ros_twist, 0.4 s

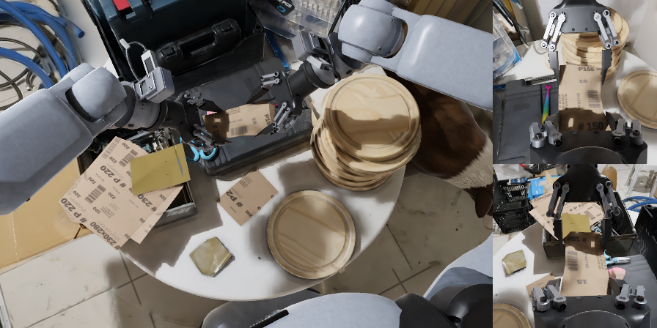R 460 -167 218, 14 63 -76, 98 -21 0, 75. L 473 -106 213, -14 -65 -75, -98 21 0, 72. Camera 129 13 1021, 29 -15 -94, -44 -90 0

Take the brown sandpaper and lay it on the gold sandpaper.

right_twist: {linear: {x: 0.001, y: -0.001, z: 0.000}, angular: {x: 0.00, y: 0.00, z: 0.00}}
right_gripper: {position: 0.034}
left_twist: {linear: {x: 0.001, y: -0.001, z: 0.001}, angular: {x: 0.00, y: 0.01, z: 0.00}}
left_gripper: {position: 0.030}
